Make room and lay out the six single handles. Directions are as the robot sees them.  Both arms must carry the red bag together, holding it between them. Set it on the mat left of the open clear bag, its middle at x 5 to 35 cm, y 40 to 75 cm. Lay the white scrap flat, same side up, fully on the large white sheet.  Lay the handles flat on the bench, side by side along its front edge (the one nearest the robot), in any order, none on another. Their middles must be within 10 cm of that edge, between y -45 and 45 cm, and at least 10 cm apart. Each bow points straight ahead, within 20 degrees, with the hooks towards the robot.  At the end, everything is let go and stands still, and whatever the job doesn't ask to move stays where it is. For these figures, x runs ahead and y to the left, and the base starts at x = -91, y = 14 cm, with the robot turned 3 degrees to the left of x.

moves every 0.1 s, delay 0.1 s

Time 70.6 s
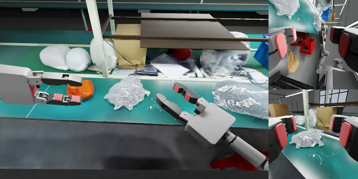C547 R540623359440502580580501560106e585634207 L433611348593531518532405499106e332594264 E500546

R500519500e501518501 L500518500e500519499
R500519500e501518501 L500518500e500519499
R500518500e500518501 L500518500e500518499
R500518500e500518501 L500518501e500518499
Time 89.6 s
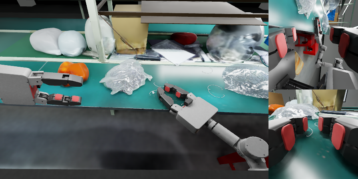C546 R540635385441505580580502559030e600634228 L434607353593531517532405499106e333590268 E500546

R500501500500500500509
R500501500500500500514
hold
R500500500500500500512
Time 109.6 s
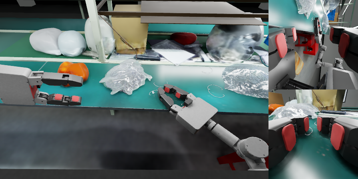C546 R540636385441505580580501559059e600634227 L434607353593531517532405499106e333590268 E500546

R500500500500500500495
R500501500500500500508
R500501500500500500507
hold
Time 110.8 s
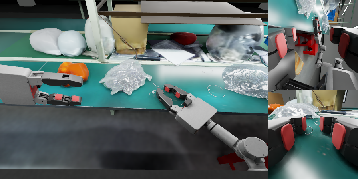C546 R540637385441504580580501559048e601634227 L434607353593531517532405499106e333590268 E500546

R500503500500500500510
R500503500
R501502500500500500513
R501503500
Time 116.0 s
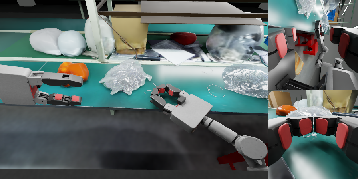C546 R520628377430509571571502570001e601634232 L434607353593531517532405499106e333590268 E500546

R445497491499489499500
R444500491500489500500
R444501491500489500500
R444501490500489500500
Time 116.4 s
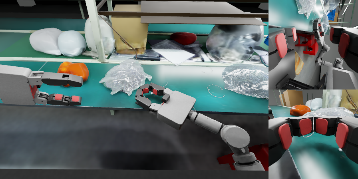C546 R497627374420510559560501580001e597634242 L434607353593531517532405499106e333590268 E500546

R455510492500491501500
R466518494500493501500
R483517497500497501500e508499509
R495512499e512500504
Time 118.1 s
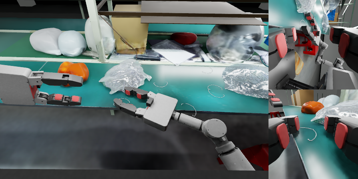C546 R481635370414509550551502586094e597633250 L434607353593531517532405499106e333590268 E500546

R501501500500500500511
hold
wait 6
R498497497
R496495493
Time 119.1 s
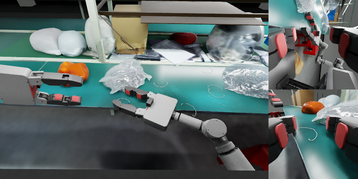C546 R481635370414509550551501586104e597633249 L434607353593531517532405499106e333590268 E500546

R496489487
R497483483
R519479486506497494500e524500502
R541479489511494488500e544496516
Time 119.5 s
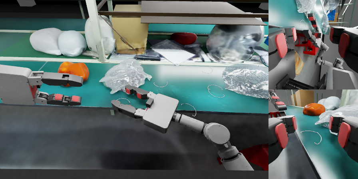C546 R482629363413511549549499587106e602632248 L434607353593531517532405499106e333590268 E500546

R556483494517491482500
R560486494520489479500
R562488495521488478500
R562489496521488478500e546475528
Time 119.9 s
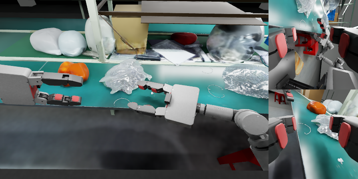C546 R507622362412523541531463588106e623626257 L434607353593531517532405499106e333590268 E500546

R563491495521488478500e540474524
R562492494521489479500
R562494495521489479500
R562496495521488478500
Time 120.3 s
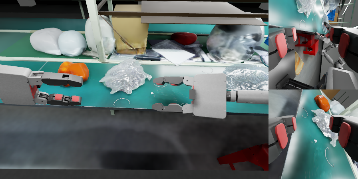C546 R532618359415539536500432573106e640615266 L434607353593531517532405499106e333590268 E500546

R562498495521488478500
R563500495521489478500
R560502495521489479500
R558504495521489479500
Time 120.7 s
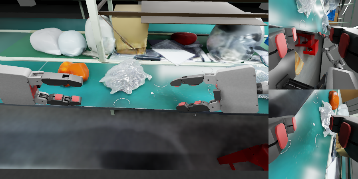C546 R558618357424554536465418546106e651606267 L434607353593531517532405499106e333590268 E500546

R537515497512493487500
R518525499504498495500e500509487
R505520499
R501512500
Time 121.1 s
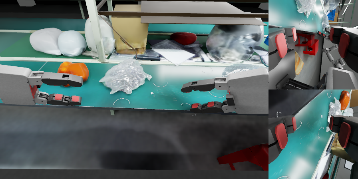C546 R568625355428559538452419535106e654604264 L434607353593531517532405499106e333590268 E500546

R500506500
R500504500
R501503500
hold
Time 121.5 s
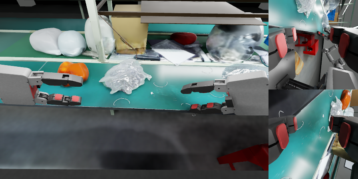C546 R568625356428558539453419534106e654605262 L434607353593531517532405499106e333590268 E500546

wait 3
R500500501
hold
R501500503
R502500504
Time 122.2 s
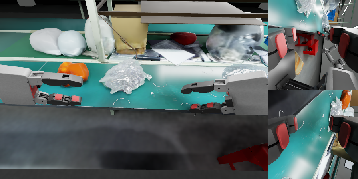C546 R568626356428558538453419534106e654605263 L434607353593531517532405499106e333590268 E500546

R505500509
R507500514
R507500516
R507500516
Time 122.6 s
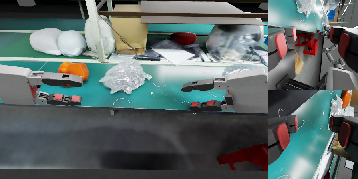C546 R570626361428558538453419535106e653604266 L434607353593531517532405499106e333590268 E500546

R507500516
R507501515
R507500516
R507500516
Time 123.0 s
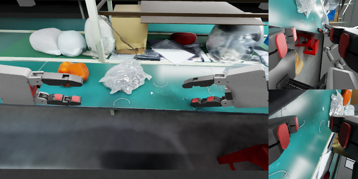C546 R573626367428558538453419535106e652602270 L434607353593531517532405499106e333590268 E500546

R507500514
R506499512
R502491505
R499484499
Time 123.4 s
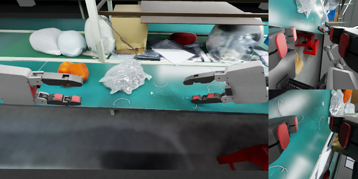C546 R576625372428558538453419535106e652599274 L434607353593531517532405499106e333590268 E500546

R500485497
R499486498
R500492499
R500497500
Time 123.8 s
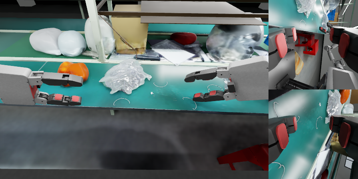C546 R575619371428558538453419534106e652598275 L434607353593531517532405499106e333590268 E500546

hold
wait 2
R501497500499502505500
R501492499498505509500
R501486497495510518500
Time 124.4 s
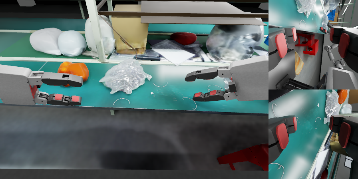C546 R575618370426554540459417537106e652601271 L434607353593531517532405499106e333590268 E500546

R503482497494514526500
R504481496493516529500
R504481496493516528500
R502481496493515528500
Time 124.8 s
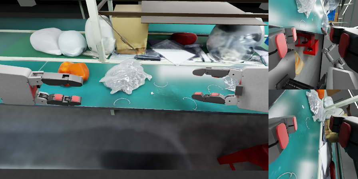C546 R577609369420528553502413549106e649612254 L434607353593531517532405499106e333590268 E500546

R502480496493515529500
R502480496493516529500
R503481496493516529500
R503483496493515529500
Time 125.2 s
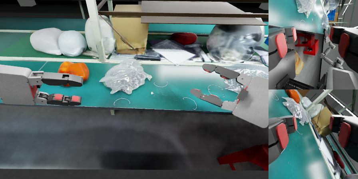C546 R578600368428501569548429551106e635625232 L434607353593531517532405499106e333590268 E500546

R503485496493516529500
R502487496493516529500
R504490497493516528500
R504494497493515528500
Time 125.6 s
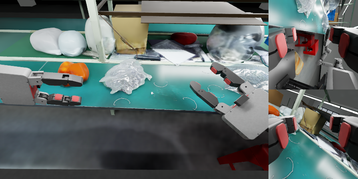C546 R579594366449482584582461541106e610629212 L434607353593531517532405499106e333590268 E500546

R504496496493516529500
R504502495491517526500e433462453
R505508494489517523500e445443455
R508531491486517512500
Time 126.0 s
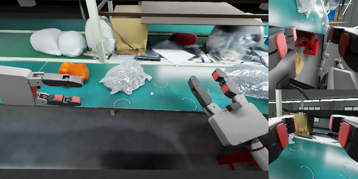C546 R580599359478480596598499522106e584622189 L433611347593532517532405499106e333592263 E500546

R509552489483516502500
R508561490484513498500e496467473
R506563490486511499500e500481483 L500506500
R506560496489510499500 L500506500
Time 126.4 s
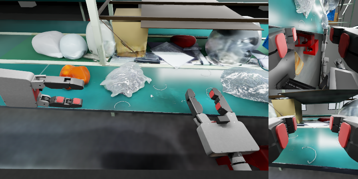C546 R585625356499500600600501501106e575611181 L435613350593532517532405499106e334594265 E500546

R505557501492509500500 L500505500
R503536506498505500500 L500503500
R500520508502502501500e501510514 L499503500e501498497
R501505505503501501500e501501510 Le501494497
